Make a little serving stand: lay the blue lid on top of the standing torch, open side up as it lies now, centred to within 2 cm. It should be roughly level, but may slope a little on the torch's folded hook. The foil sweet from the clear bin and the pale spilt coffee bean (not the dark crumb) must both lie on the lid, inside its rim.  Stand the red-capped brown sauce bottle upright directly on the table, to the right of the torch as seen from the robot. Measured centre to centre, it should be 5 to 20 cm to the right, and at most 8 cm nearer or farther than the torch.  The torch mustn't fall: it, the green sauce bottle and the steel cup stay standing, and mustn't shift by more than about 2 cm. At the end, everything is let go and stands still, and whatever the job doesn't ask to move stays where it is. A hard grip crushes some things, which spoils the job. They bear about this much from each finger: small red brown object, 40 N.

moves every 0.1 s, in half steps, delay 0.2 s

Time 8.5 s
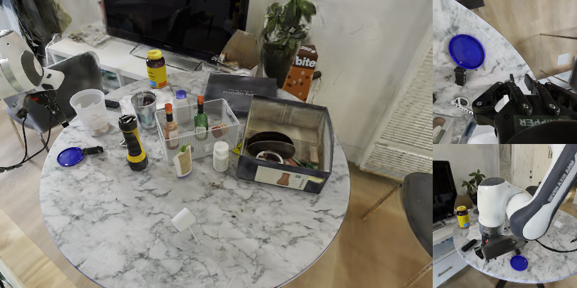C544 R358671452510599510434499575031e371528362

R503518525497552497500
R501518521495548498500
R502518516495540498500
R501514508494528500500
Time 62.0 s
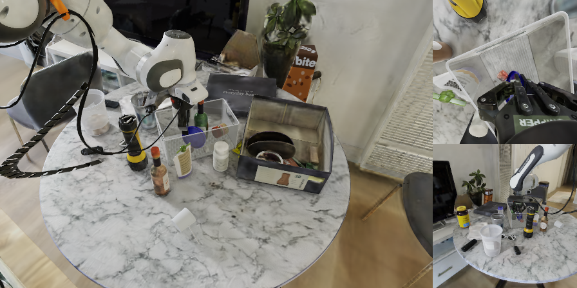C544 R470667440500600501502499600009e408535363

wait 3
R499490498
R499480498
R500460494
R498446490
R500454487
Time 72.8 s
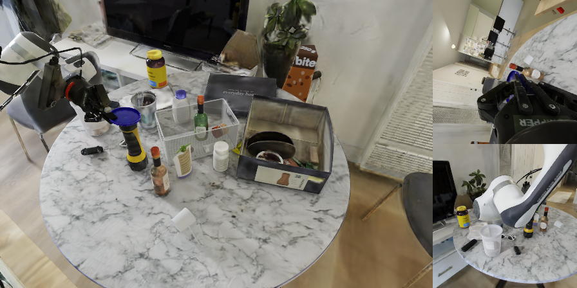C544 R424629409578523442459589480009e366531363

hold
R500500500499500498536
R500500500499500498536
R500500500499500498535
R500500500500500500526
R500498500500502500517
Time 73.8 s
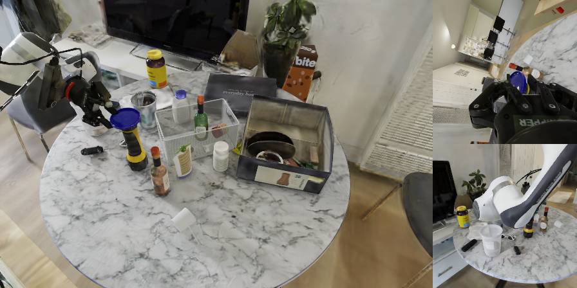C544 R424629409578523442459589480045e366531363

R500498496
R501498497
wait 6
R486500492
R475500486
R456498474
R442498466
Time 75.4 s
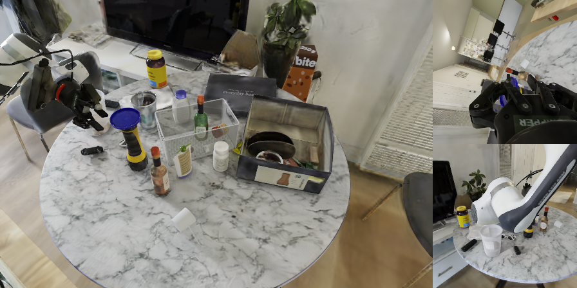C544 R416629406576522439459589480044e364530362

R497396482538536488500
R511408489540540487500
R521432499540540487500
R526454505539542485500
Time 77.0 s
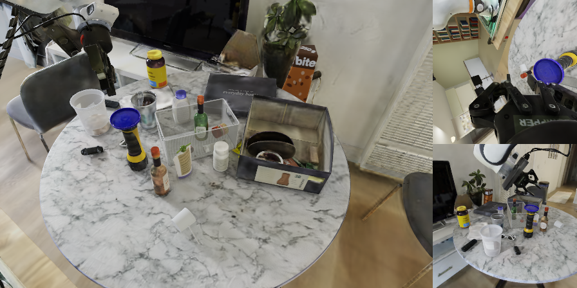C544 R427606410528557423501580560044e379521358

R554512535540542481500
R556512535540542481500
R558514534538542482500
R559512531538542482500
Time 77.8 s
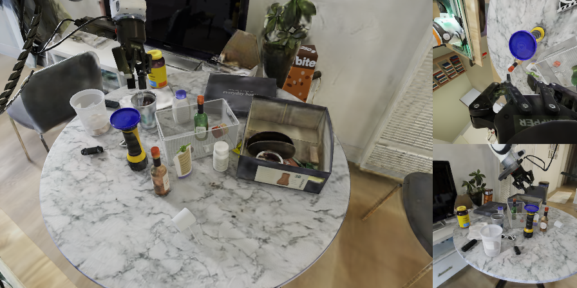C544 R444609419510579439540553575044e388521358

R573518524539544483500
R572522520539544485500
R569526519539544485500
R568528515539544485500
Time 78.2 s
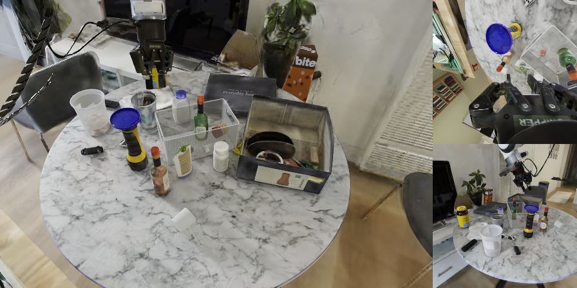C544 R455612425505588453559535573044e393520357

R562532513537546486500
R557538511537546486500
R545556507537546486500
R536572504537544486500
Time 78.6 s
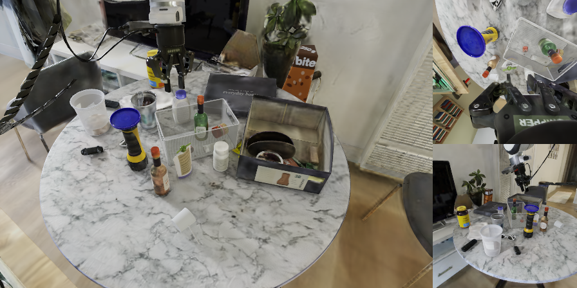C544 R467616429504595469575517564044e396520356

R515556494529532491500
R501562487523528493500
R493568488521526494500
R489582487523526493500
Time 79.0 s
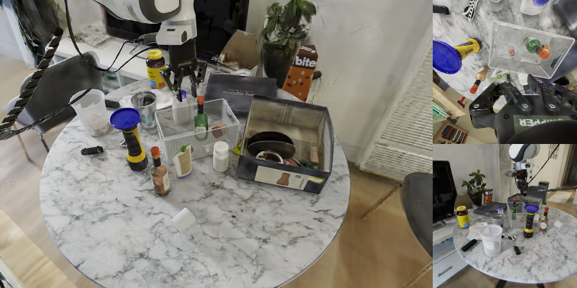C544 R474626432506598484586503551044e398520355

R487566488517520494500
R485572489511514496500
R486578492507508497500
R489590493507506497500
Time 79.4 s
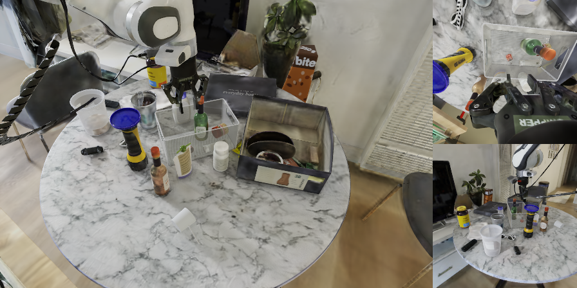C544 R475637431507599491591497542044e398521356

R495574493505506496500
R499576492503504497500
R500570494
R500568494504504499500
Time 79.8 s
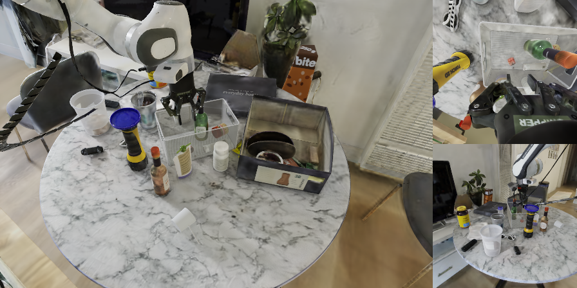C544 R473648431507599492592496540044e398524359

R500552496
R501544497
R502536499
R503532501
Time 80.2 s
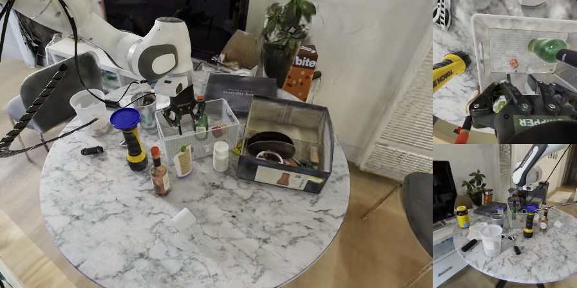C544 R473657430507599492592496539044e399529362

R503530501
R503528501
R503526503
R503524503
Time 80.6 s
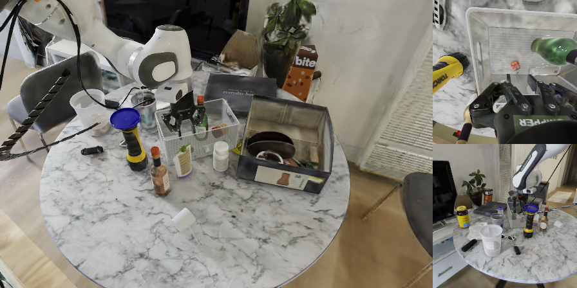C544 R472662429507599492592496539044e399531363

R503522503
R503520503
R504514505
R504508505
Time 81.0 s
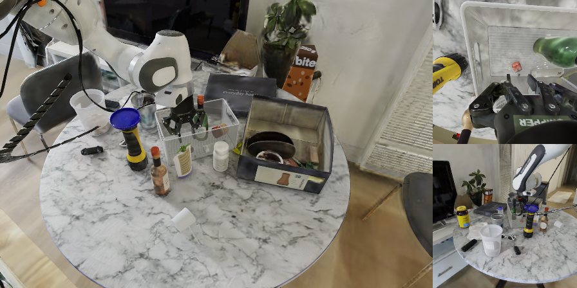C544 R472665429507599492592496538044e400532364

R504504505
R504502505
R503502503
R503504503
R503504501
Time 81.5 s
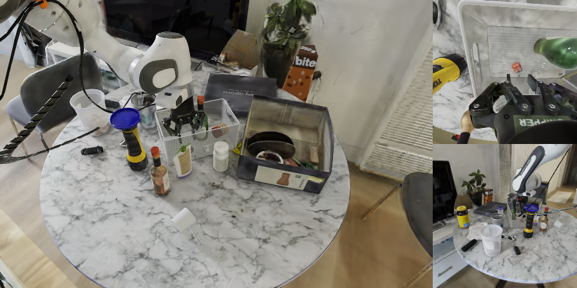C544 R472666429507599492592496538044e400533364

hold
hold
R499500496
R497500497
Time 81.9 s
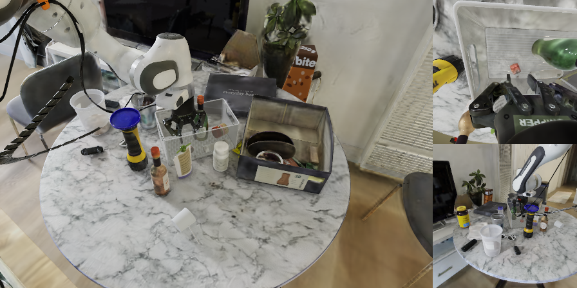C544 R473667430508599494592495538044e400533364

R496500495
R496500495
R499498496
R497496497
R497496499
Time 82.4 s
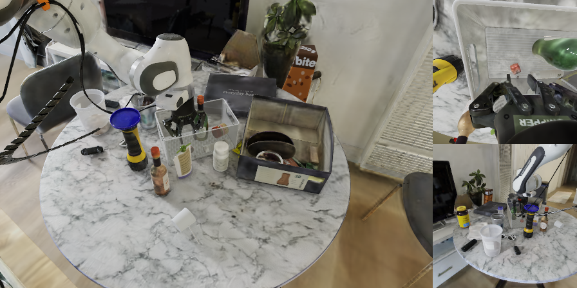C544 R473667430508599494592495538044e400533364

R497496499
R497496499
R497496499
R497496499
R497496499
R497496499
R497496499
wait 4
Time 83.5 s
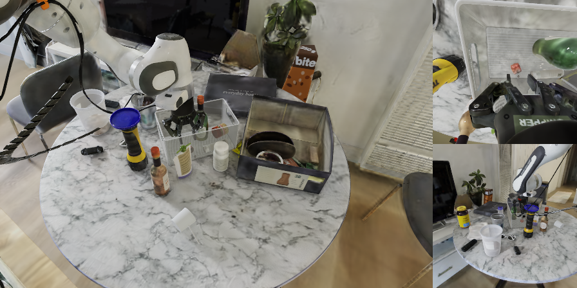C544 R473667429508600494592495538044e400533364

hold
R503504501
R503508501
R504514500
R505520502499498498500
R505522502
R506526504
R507530506499500496500
R507530506
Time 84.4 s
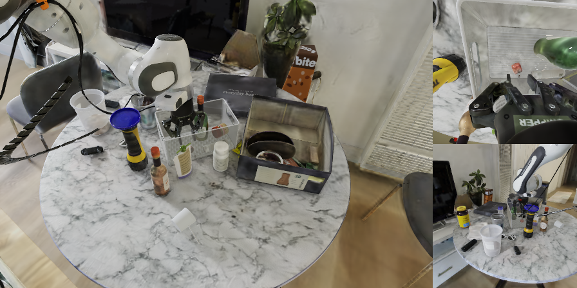C544 R472667429508599494592495539044e400533364

R507532508
R509534507497500497500
R510530509
R511532511
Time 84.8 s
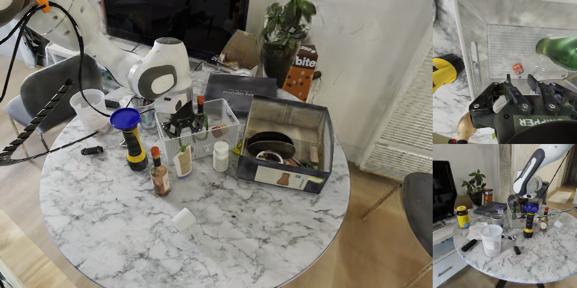C544 R472669428509599493592495539044e400534365

R512532515
R513530517
R513532517
R515534516
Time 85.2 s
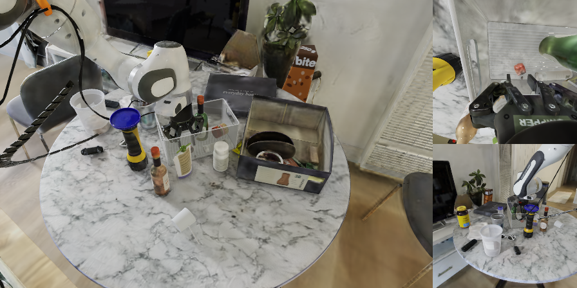C544 R472672427509599492592495540044e400535365

R515532516
R515534516
R515536516
R515534518
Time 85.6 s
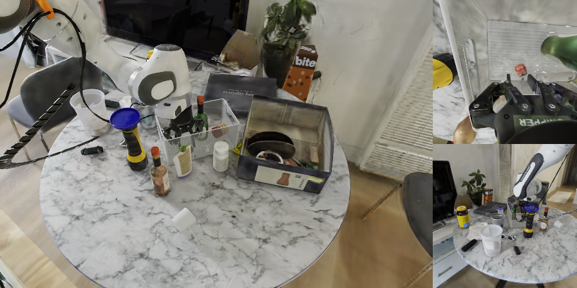C544 R472674427509599492592495540044e400537366

R515534516
R515536516
R515534516
R515530516
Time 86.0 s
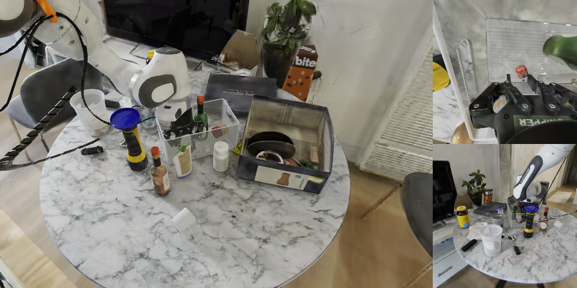C544 R472676427510599492592494540044e400538367

R515524518
R515520518
R513518519
R512516515
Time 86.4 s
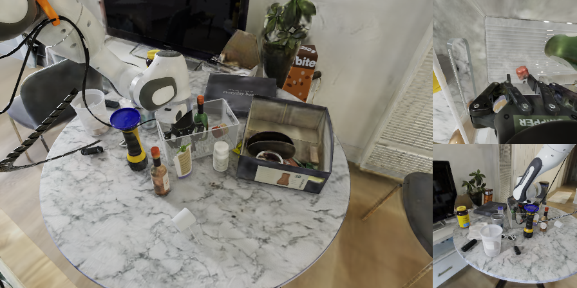C544 R472678427510599492592494540044e401540367

R508512510
R504506505
hold
R496498501
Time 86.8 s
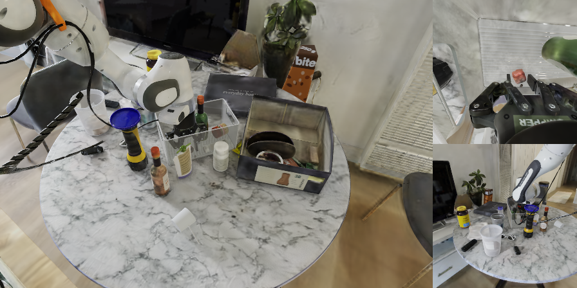C544 R474680429510599492592494540044e402542368

R495498498
R496498495
R496498495
R496498495
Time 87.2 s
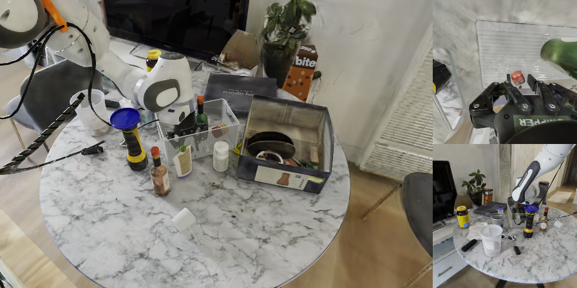C544 R474680430510599493592494540044e402543368

R498498494
R499496496
R499496496
R499496496
R499496496
R499496496
R499496496
R499496498
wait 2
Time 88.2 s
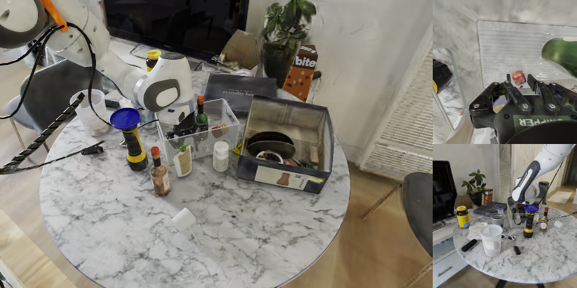C544 R474681429509599492592494539044e402543368

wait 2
R501496497499500498460
R501498497499500498460
R499498498499498498460
R499500496499498498469
R499500496499498498476
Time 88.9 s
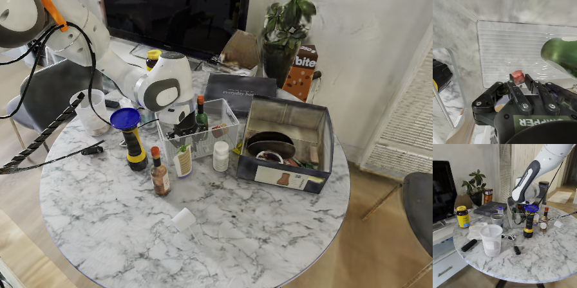C544 R474680430509599492592494539028e402543368

R499500496499498498476
R499500498499500498476
R501500497
hold
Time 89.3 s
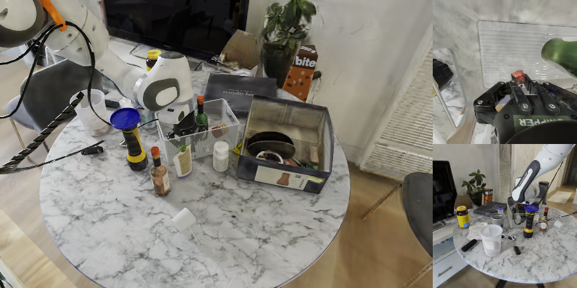C544 R474680429510599492592494539024e402543368

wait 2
R503484501
R501468502
R499438503
R496416501
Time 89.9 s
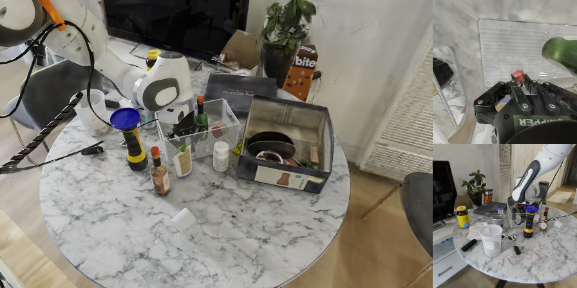C544 R474679429510599492592494539024e402542368

R493386498
R490368497
R489352493
R487346494
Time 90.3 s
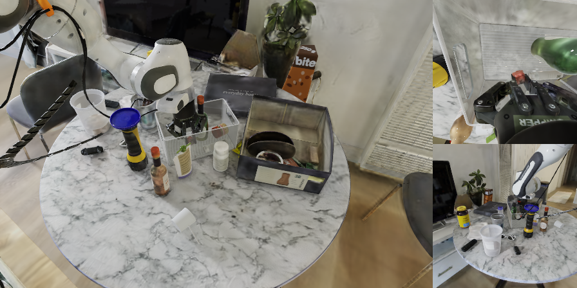C544 R475668430512599492591492540024e400535365

R486344492
R486344492
R479348491
R472350489
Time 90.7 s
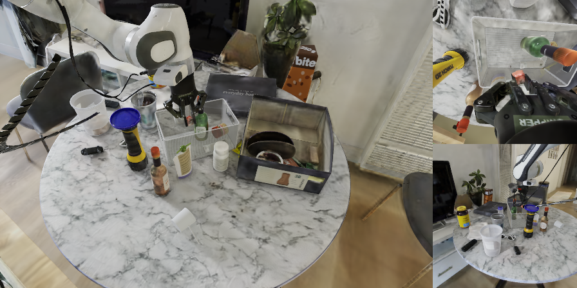C544 R475645430512599492592492539024e397523358

R450382480
R430414473
R415440468
R406466465
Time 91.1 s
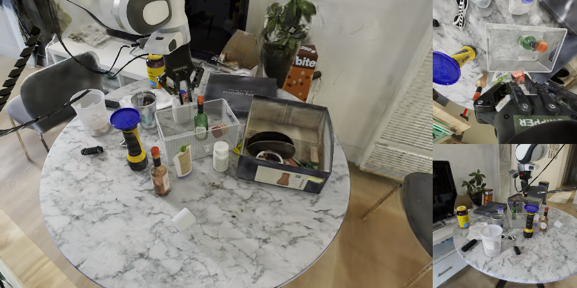C544 R472624428512599492592492539024e394512349

R403480464
R405488463
R433490474
R436488477
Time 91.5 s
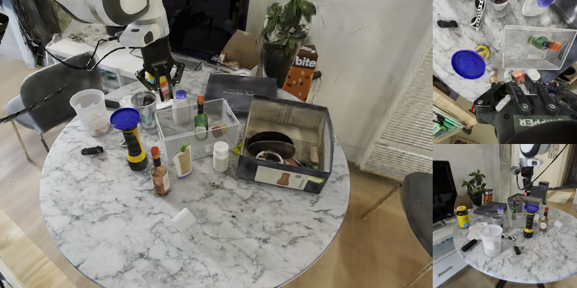C544 R459620423511599490592494539024e390505339

R434488478506500500490
R424488475506500500490
R441486486508500499490
R442496488509500501490
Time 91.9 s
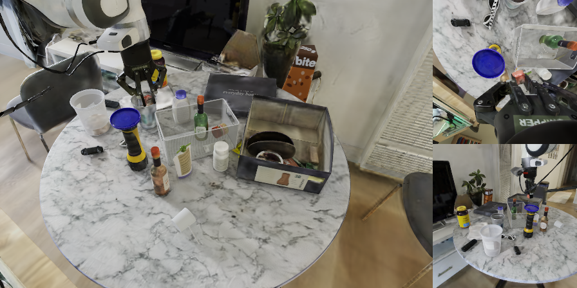C544 R447620418510599489592495540024e389500332

R446504488509500501490
R449510489508500499490
R455508493506500500490
R472510504506502500490
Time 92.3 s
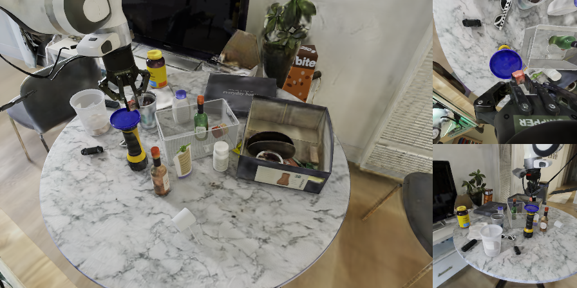C544 R437622413510599489591495540024e388497326

R490512512508502499490
R504514518507502497490
R509512518507502497490
R510508522506502498490
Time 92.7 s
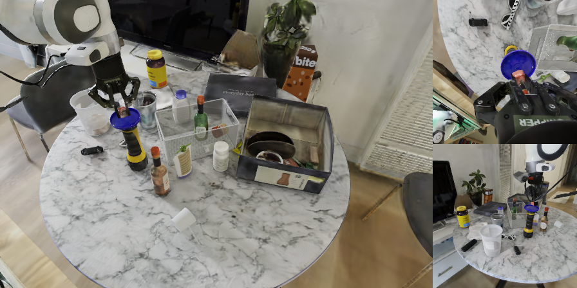C544 R432626411509599489591496540024e388497324

R511508524
R512512527
R512514527
R512516527
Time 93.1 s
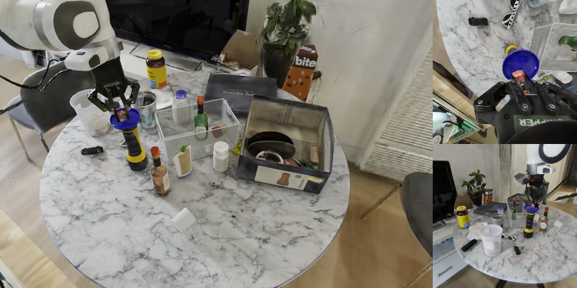C544 R431628410510599490591495540024e388497324

R512512527
R512506527506502500490
R511502530506502500490
R511498528506504500490
